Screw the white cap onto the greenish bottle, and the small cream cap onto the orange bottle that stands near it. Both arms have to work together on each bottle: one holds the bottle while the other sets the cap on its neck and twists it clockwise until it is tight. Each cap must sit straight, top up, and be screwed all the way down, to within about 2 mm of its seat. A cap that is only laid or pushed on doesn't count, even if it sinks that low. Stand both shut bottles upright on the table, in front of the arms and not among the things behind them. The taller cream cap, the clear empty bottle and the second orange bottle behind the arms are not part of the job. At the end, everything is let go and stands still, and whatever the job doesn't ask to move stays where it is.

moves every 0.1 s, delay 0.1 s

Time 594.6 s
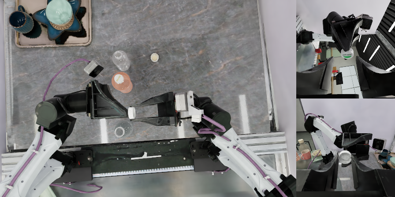C587 R487641247406467492491502600030 L485645249598484508483401503054

L510492503
L508492503
L506492502
L504492502
L504492502
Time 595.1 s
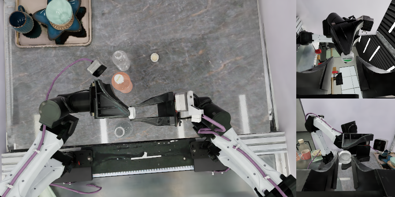C587 R487641248406467492491502600030 L486645249598484509483401503054

L504492501
L504492501
L503492501
L503492501
L503492501
L503492501
L503491501
L503493500
L502496500
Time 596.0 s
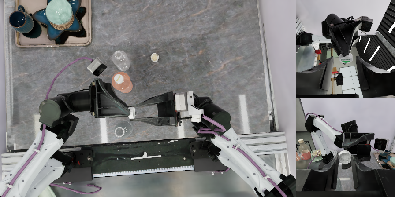C587 R487641248406467492491502600030 L487643250598483508483401501054

hold
hold
hold
hold
hold
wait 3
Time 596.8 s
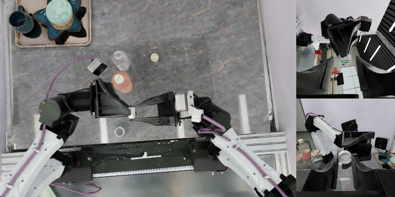C587 R487641248406467492491502600030 L487643250598483508483401501054

hold
hold
L500500499500500500460
L500500499500500500460
L500500499500500500460
L500500500500500500470
